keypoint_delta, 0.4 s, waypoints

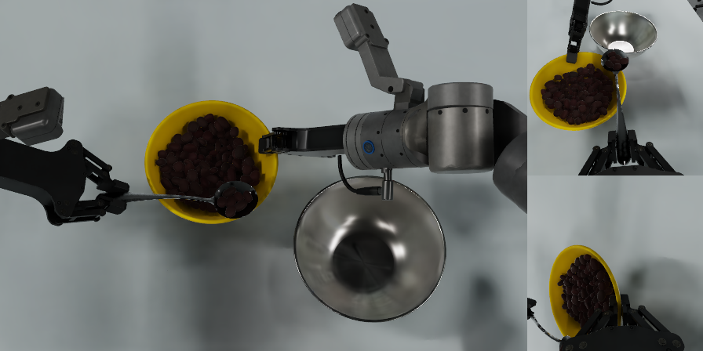R 6 818 378, -67 69 26, 74 64 22, 5. L -155 786 303, 84 54 -9, -3 -11 -99, 14. Camera 895, 0 92 39, 100 0 0

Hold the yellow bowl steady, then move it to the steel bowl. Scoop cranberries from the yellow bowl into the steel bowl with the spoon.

R575505528547501575541495559 L591505488498504506499501477
